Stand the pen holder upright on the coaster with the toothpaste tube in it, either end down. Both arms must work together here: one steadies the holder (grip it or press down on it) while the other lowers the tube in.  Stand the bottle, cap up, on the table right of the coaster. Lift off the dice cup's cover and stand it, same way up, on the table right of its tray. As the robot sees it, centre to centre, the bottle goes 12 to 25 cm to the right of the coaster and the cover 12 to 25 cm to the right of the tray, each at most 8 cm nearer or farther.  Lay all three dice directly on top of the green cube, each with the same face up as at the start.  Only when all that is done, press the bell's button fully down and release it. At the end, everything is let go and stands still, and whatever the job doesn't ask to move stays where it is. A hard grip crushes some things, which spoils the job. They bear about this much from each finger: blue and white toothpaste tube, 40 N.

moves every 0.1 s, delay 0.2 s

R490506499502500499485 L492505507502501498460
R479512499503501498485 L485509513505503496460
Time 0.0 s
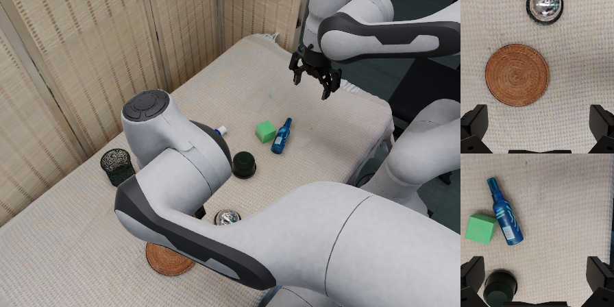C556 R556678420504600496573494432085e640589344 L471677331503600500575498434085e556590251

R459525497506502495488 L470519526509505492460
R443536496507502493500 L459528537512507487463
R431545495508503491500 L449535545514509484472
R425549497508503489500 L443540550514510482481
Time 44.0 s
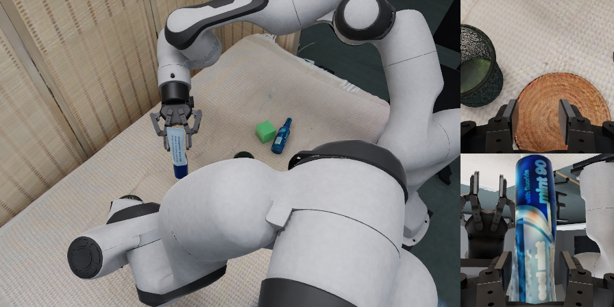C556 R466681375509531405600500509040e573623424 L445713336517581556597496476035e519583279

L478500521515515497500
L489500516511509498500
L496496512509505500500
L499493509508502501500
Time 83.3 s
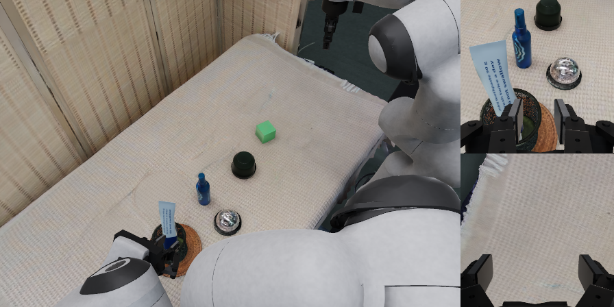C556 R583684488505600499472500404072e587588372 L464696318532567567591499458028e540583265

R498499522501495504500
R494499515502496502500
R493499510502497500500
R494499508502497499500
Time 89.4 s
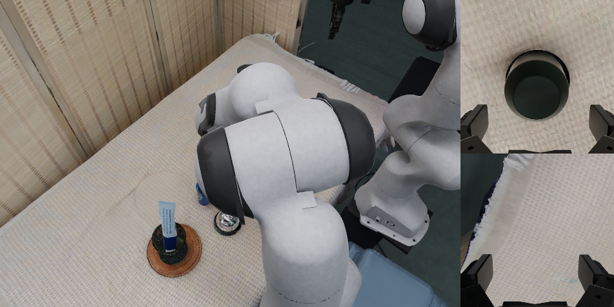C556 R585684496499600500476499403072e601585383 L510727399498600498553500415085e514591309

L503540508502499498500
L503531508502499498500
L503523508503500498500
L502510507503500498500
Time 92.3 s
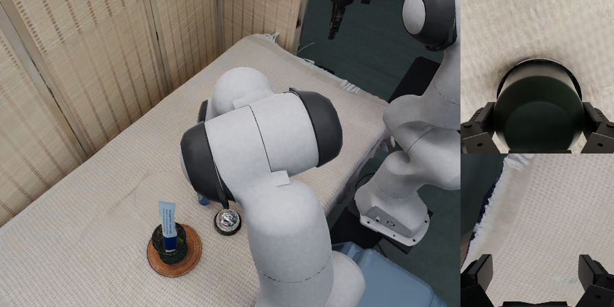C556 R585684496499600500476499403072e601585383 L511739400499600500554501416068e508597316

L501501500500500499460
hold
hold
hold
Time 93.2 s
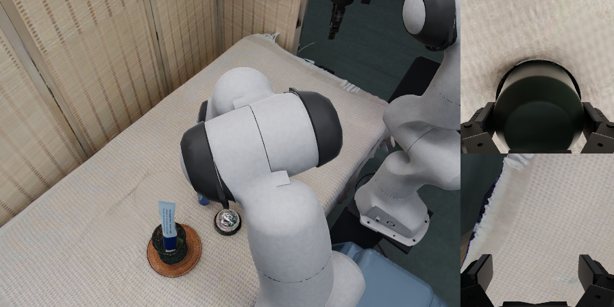C556 R585684496499600500476499403072e601585383 L511739400499600500554500416068e508597316

L500485501
L499480501
L499473500
L498468498
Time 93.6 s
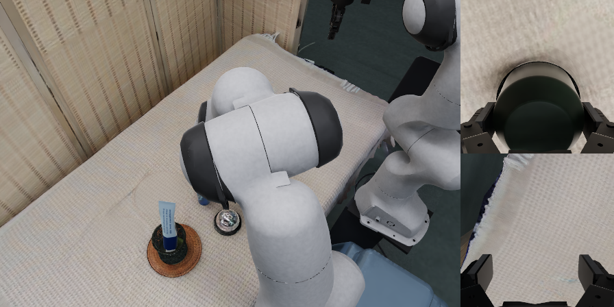C556 R585684496499600500476499403072e601585383 L511738401501600501554500416068e509596315

L508464497
L518461498497500502490
L540472501497500503490
L557484505497500503490
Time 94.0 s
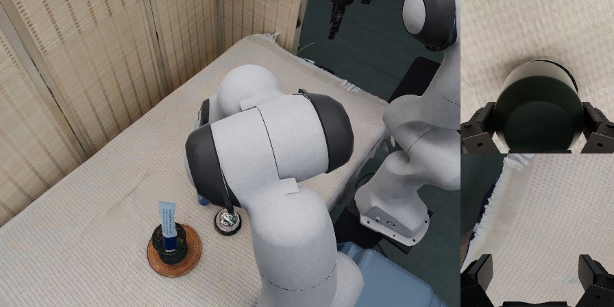C556 R585684496499600500476499403072e601585383 L513731402502600502554501416068e512594312

L568495513497498502490
L572502520497497502490
L566506534497497502490
L557509547498497502490
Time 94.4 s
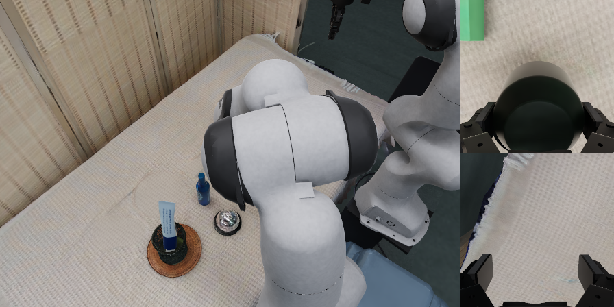C556 R585684496499600500476499403072e601585383 L532727405502600502553501415068e517593313

L545512560498496502490
L536515569497496503490
L527520567497496503490
L522524563497496503490
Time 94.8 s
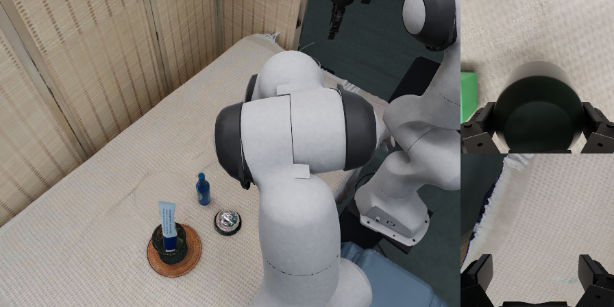C556 R585684496499600500476499403072e601585383 L550728417502600502554500416068e520599323

L512530545498497503490
L504533530498497504490
L498529517498497505490
L495522512498497505490
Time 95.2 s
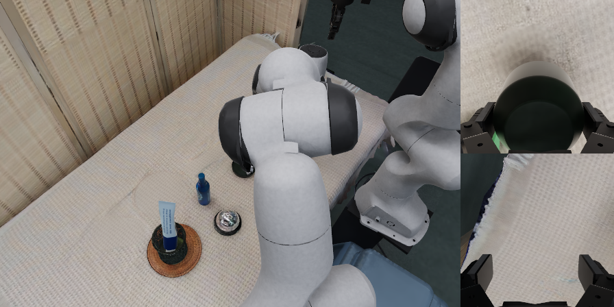C556 R585684496499600500476499403072e601585383 L557735430504600501555499416068e521608334

L496514510499498505490
L497509510500498505490
L496505508500498505490
L496504506500498504490
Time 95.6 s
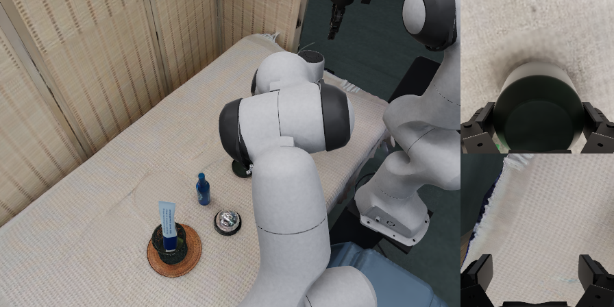C556 R585684496499600500476499403072e601585383 L557740431503600499555497417068e521613338

L496504506500498504490
L496504506500498504490
L496504506500498504490
L496504506500498504490
L496504506500498504490
L496503505500499504490
L497503503499499503490
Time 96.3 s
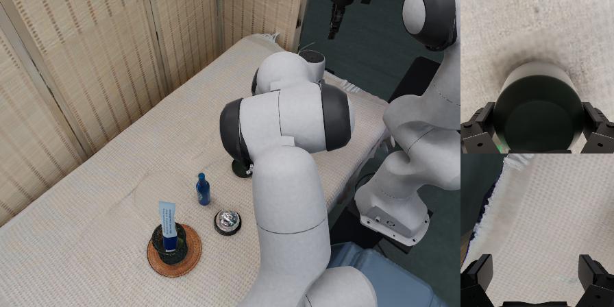C556 R585684496499600500476499403072e601585383 L556740432502600500556499417068e521613338

L498503502
L498503501
L498503500
L498503500
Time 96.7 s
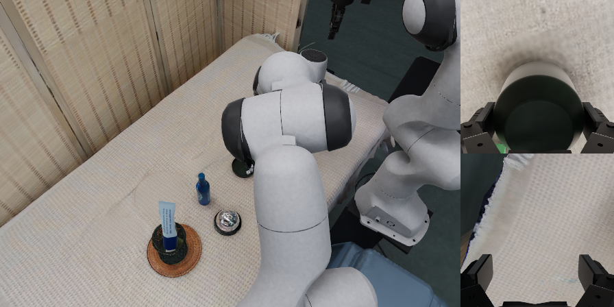C556 R585684496499600500476499403072e601585383 L556740432500600500557500418068e522613339

L498503499
L498503499
L498503499500500501516
L498503499500500501516
L498503499500500501516
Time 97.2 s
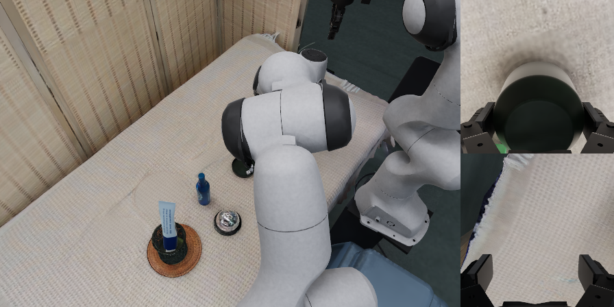C556 R585684496499600500476499403072e601585383 L556740433500600500557500418068e522614339

L499502499500500500511
L501498501
L502495502
L502494502
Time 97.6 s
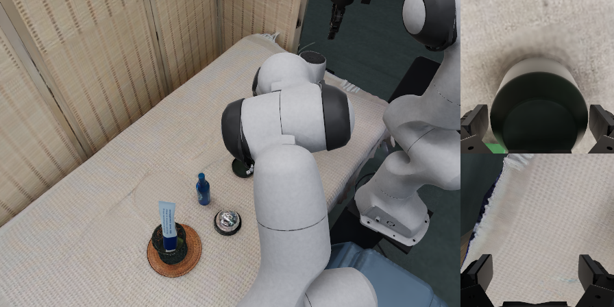C556 R585684496499600500476499403072e601585383 L555742432499600499557499418085e522614340

L502495500
L502496499
L501497498
L501497498
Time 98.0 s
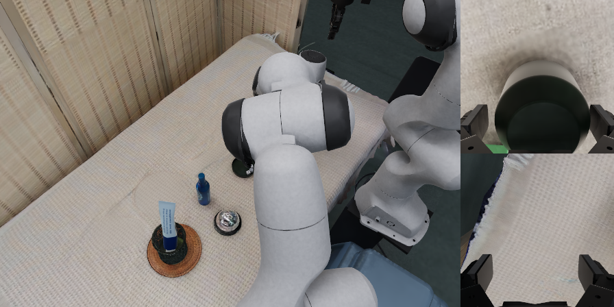C556 R585684496499600500476499403072e601585383 L555741433499600499557500418085e522614340

L501497498
L500498498
L500498497
L500488497
L500478497
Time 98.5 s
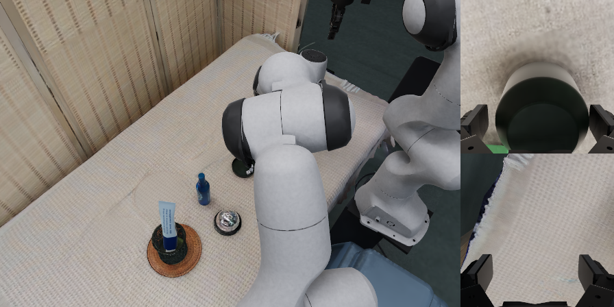C556 R585684496499600500476499403072e601585383 L556741433499600500557500418085e522614339

L498462495
L495450492498501500500
L478450479498506500500
L463456468497512499500
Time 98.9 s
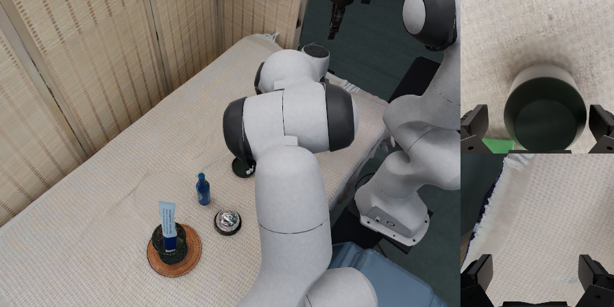C556 R585684496499600500476499403072e601585383 L556733435499600502557502418085e522610336

L456469462497513499500
L455479461497513499500
L467488467497510499500
L481492475498508499500
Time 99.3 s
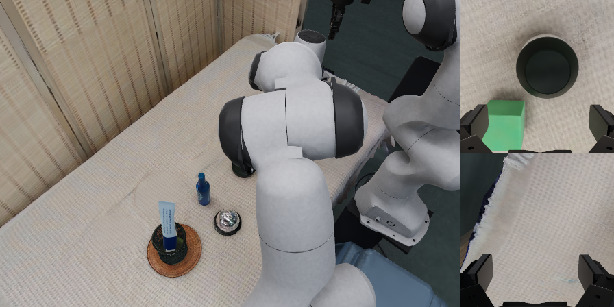C556 R585684496499600500476499403072e601585383 L545721429498600501549502413085e520602328

L494496483498505498500
L502498489499504498500
L504499493499503497500
L503500495499502497500
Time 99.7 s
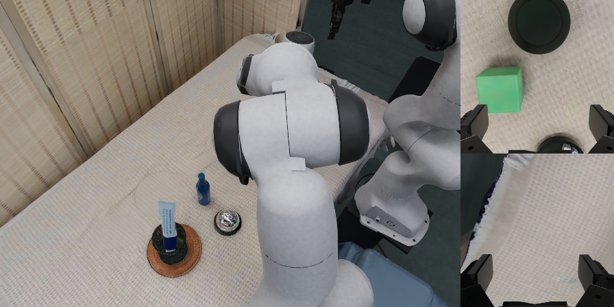C556 R585684496499600500476499403072e601585383 L539719424497600500544501410085e519598323

L501500497499502497500
L500500497
L500500497
L500500498
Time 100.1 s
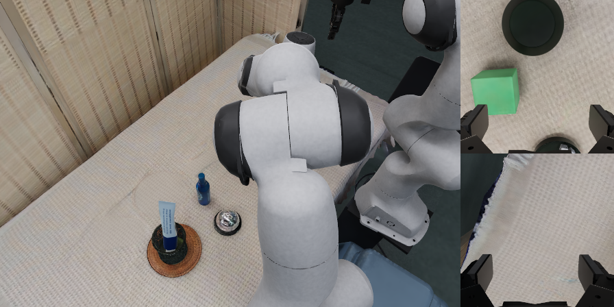C556 R585684496499600500476499403072e601585383 L540719423498600500543500410085e519598322

hold
hold
hold
hold
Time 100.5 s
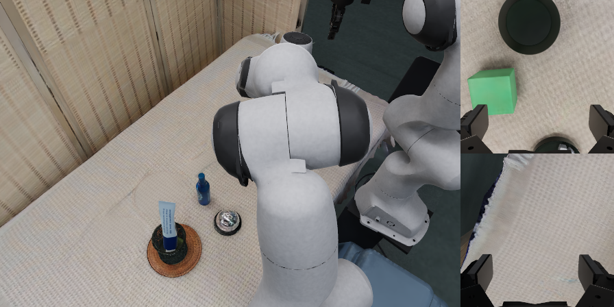C556 R585684496499600500476499403072e601585383 L540719423500600499542499409085e519598322

L498501499e501499499
L491505495500503500500e502498498
L481510489499507501500e504497496
L468515482499510501500e506495494
L457518476499513501500e508493491
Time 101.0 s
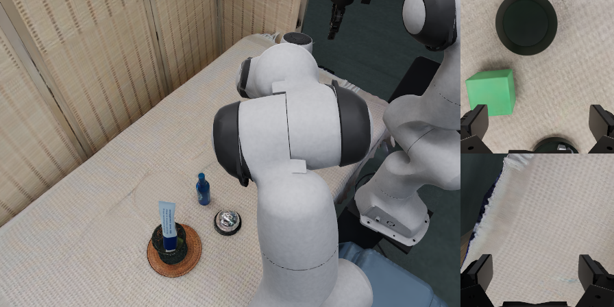C556 R585684496499600500476499403072e601585383 L539720421500600498540498408085e519597321

L451518471499515501500e510491488
L448516467500516501500e511489486
L447511465501517501500e511488484
L450507465502517501500e511488482
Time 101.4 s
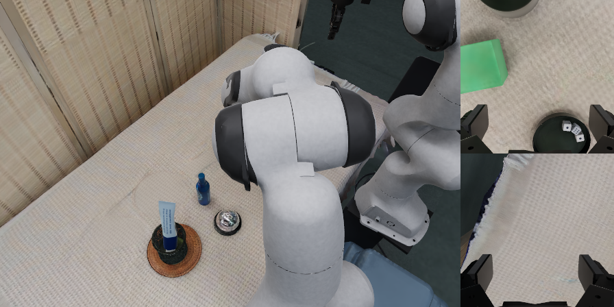C556 R585684496499600500476499403072e601585383 L525726414501600496527496404085e520596319

L454503466502515501500e510488482
L461501470503513501500e509489483
L471499476503511501500e508491486
L482499484502508501500e506494490
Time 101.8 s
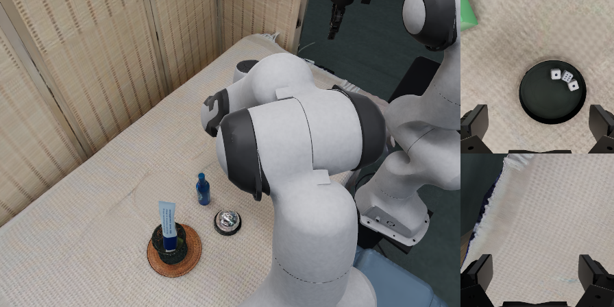C556 R585684496499600500476499403072e601585383 L509729404501600498512498401085e521593315

L493499491501505501500e505496494
L499499498501503501500
L502499501
L502500502
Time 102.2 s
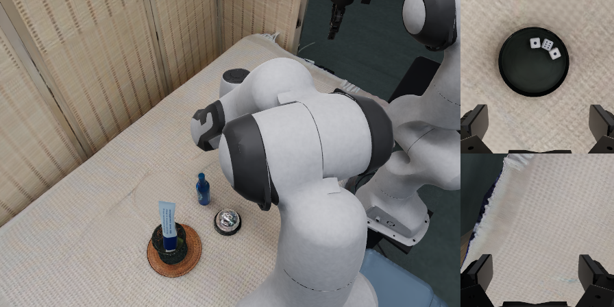C556 R585684496499600500476499403072e601585383 L504728399500600499506499400085e522591312

L501500502
L500500502
L500500502
hold
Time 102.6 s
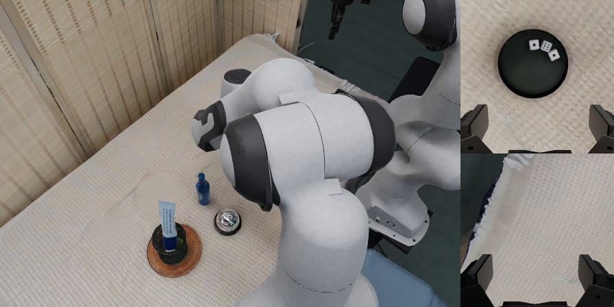C556 R585684496499600500476499403072e601585383 L504728400500600500505500400085e523591312

hold
hold
hold
hold
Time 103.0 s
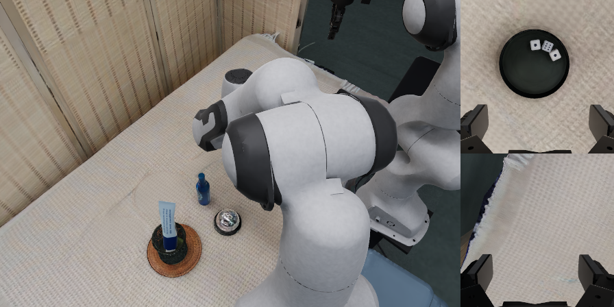C556 R585684496499600500476499403072e601585383 L504728400500600500505500400085e523591312

L503506502500507500460
L507511503500514500460
L513520505500524500460
L518529508499531500460
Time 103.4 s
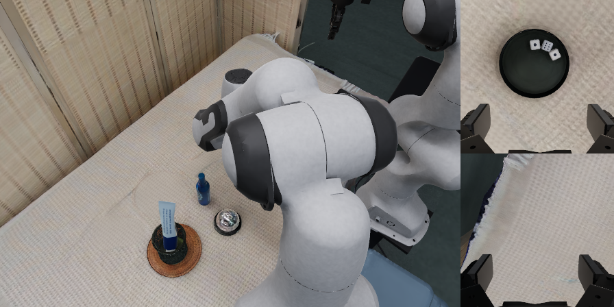C556 R585684496499600500476499403072e601585383 L505728400499600500500500400072e523591312

L518535509499530500460
L515536509499526500462
L508531508499517500471
L502525508499510501480
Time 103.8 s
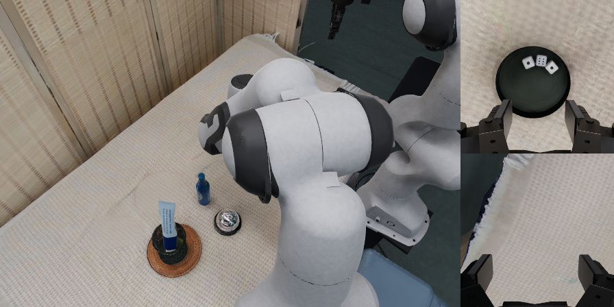C556 R585684496499600500476499403072e601585383 L510735400500600500472500404037e523593316

L499514507500505501489
L498506507500503501500
L498502507
L498501506
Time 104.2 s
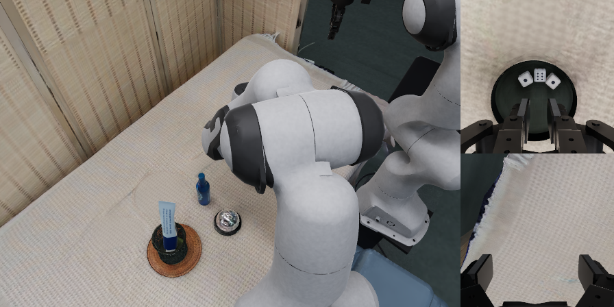C556 R585684496499600500476499403072e601585383 L511740400501600500466500406017e522596319

L498501506
L498502505
L498502505
L498502505
L498502504
L499503503
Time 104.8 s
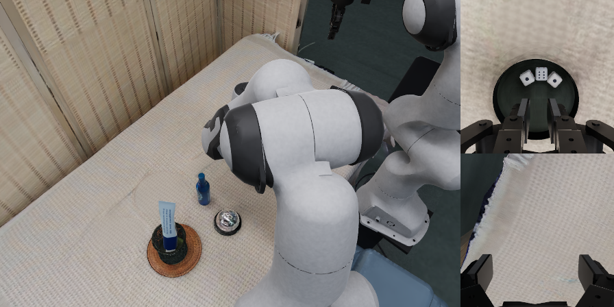C556 R585684496499600500476499403072e601585383 L511740401500600501464501407017e522596320

L500504502
L500503501
L501502500
hold
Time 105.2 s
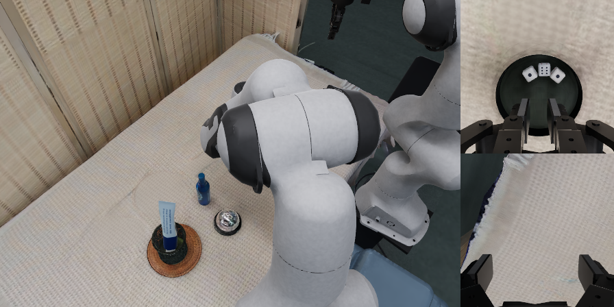C556 R585684496499600500476499403072e601585383 L510740402500600501463500407017e521596320

hold
L500498499
L500498499
L500498499
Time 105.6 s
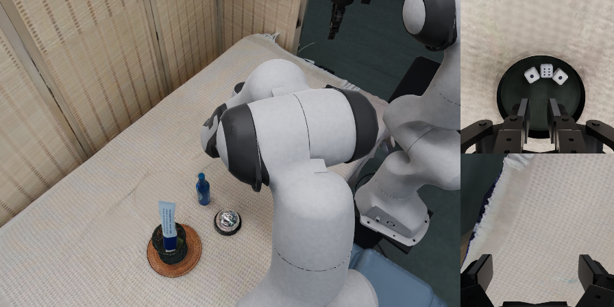C556 R585684496499600500476499403072e601585383 L510741402500600500464500407017e521597321

L500499499
hold
hold
hold
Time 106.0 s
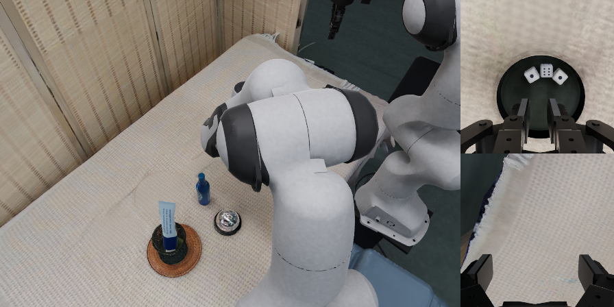C556 R585684496499600500476499403072e601585383 L510741402500600500464500407017e521597321

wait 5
L500505500
L500511501
L500513501
L500515501
L502511501
L503507502
L504504504
L506503505
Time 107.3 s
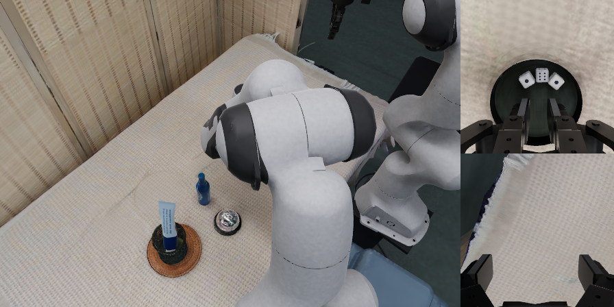C556 R585684496499600500476499403072e601585383 L511743401500600498464498407017e521597322

L507503505
L508503505
L508503505
L507503505
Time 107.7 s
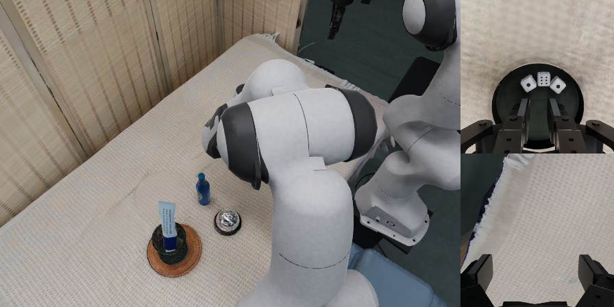C556 R585684496499600500476499403072e601585383 L512743401500600498464498407017e521597322

L505503504
L504503504
L502503504
L502503504
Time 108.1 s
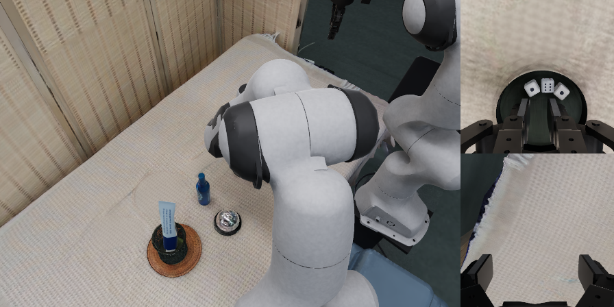C556 R585684496499600500476499403072e601585383 L513743401500600498464498407017e522597322

L502503504
L502503504
L502504504
L501504503
L500504501
L500503500
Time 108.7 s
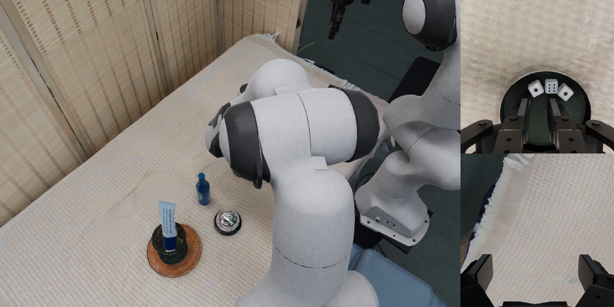C556 R585684496499600500476499403072e601585383 L514743402500600500464500407017e522598322

L499502499
hold
hold
hold
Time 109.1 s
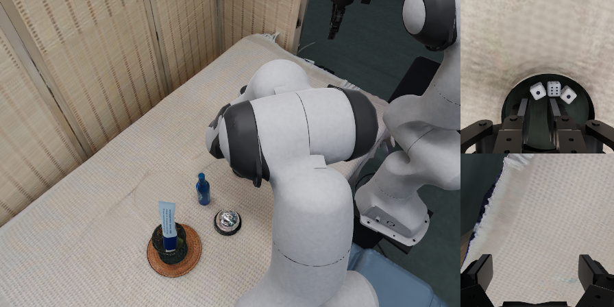C556 R585684496499600500476499403072e601585383 L514744402500600500464500407017e522598323

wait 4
L501499500
L503499500
L504499500
L505499500
L505499500
L504499500
L503499500
L502499500
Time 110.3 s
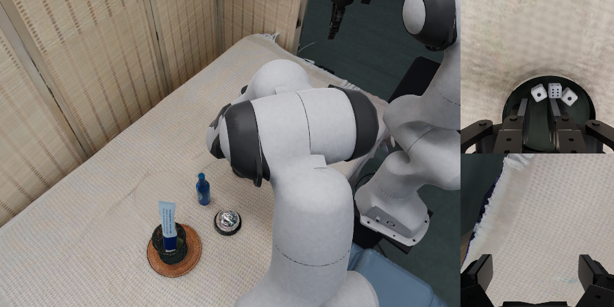C556 R585684496499600500476499403072e601585383 L515744403500600500464500407017e522598323

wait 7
L501499499
L503499498
L504499498
L506499497
L505499497
L503499497
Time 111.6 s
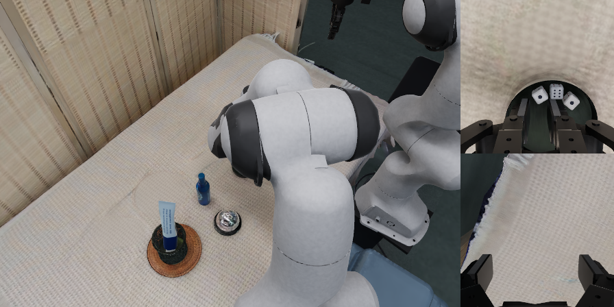C556 R585684496499600500476499403072e601585383 L516744403500600500464500407017e523598323

L501499497
L500498498
L500498498
L500498498
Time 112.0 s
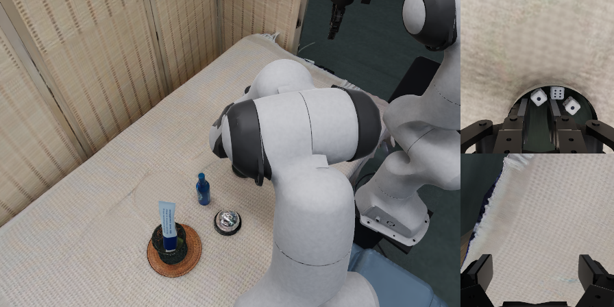C556 R585684496499600500476499403072e601585383 L517744402500600500464500407017e523598323

hold
hold
hold
hold
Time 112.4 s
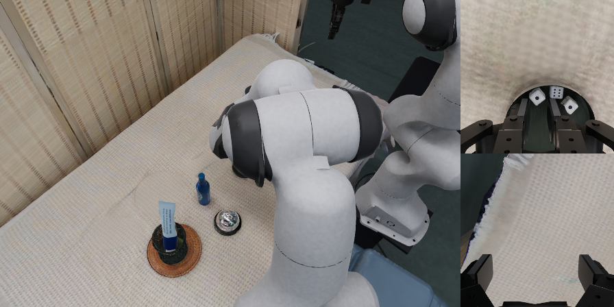C556 R585684496499600500476499403072e601585383 L517743402500600500464500407017e523597322

hold
L500501501500496500500
L500501502500491500500
L500501503500487500500
L500501503500484500500
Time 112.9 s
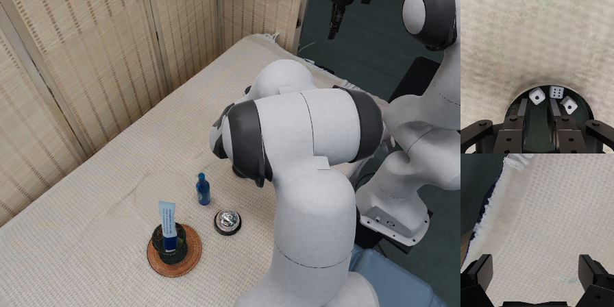C556 R585684496499600500476499403072e601585383 L517743402500600500467500406017e523597322

L500501504500482500500
L501501505500481500500
L501501505500481499500
L502501506500481499500
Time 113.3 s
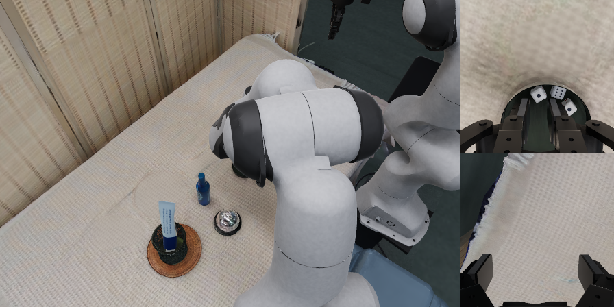C556 R585684496499600500476499403072e601585383 L516743402499600500483500401017e524597322

L502501506500480499500
L502501507500480499500
L503501508500479499500
L503501508500479498500
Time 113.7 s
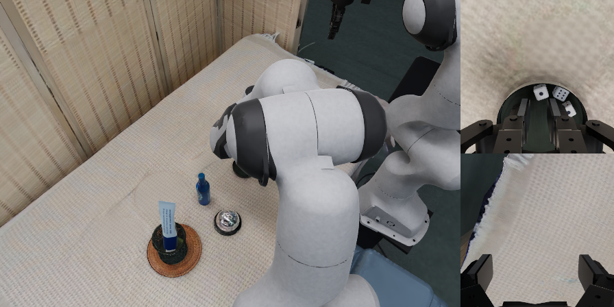C556 R585684496499600500476499403072e601585383 L516743402499600500502500400017e525597323

L503501508500478498500
L503501508500478499500
L503501508500478499500
L504502508500478499500
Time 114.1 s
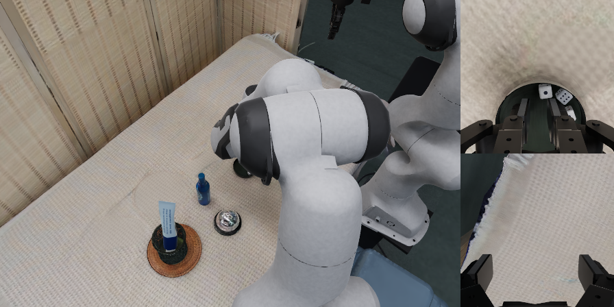C556 R585684496499600500476499403072e601585383 L517743402499600500523500403017e526597323

L504502508500478499500
L503502507500478499500
L503502507500484499500
L502503507499490498500
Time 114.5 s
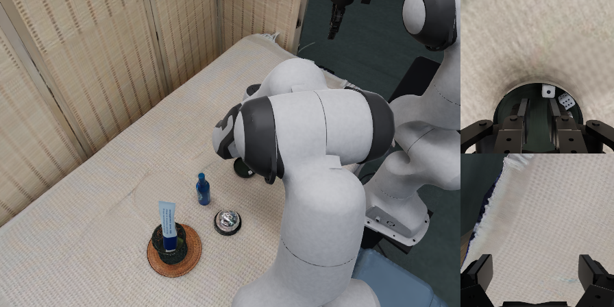C556 R585684496499600500476499403072e601585383 L517743403499600500543501410017e528597323

L502503507499495498500
L502503507499497498500
L502503506
L502503506
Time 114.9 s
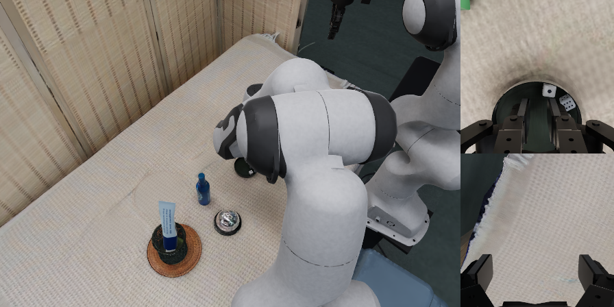C556 R585684496499600500476499403072e601585383 L517743403499600500549501413017e528597323

L501504505
L501504503
L501504502
L500502501
